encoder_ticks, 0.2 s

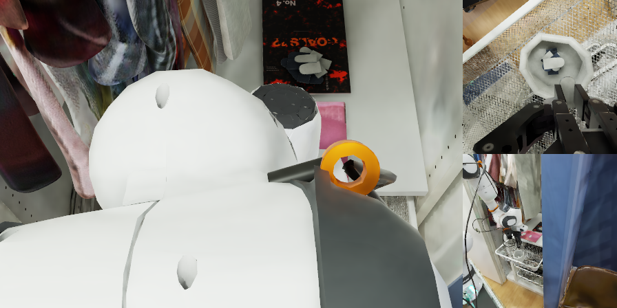R joints 39 24 -21 -141 20 156 18, 426 110 -9, -10 -3 -99, 30 95 -6, 17. Camera 149 61 869, 41 15 -90, 31 -95 -2
2492,2322,1808,447,2279,3822,2255,17

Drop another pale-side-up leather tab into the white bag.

2434,2418,1874,477,2295,3858,2147,0
